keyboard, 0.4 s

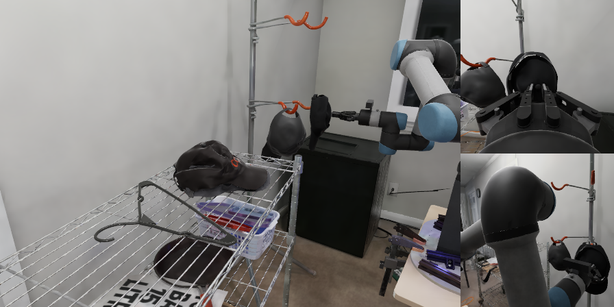R 514 335 1498, -88 0 47, 47 0 88, 19. Camera 406, 0 34 94, 100 0 0

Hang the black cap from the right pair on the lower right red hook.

> a2 f18 w2 x19
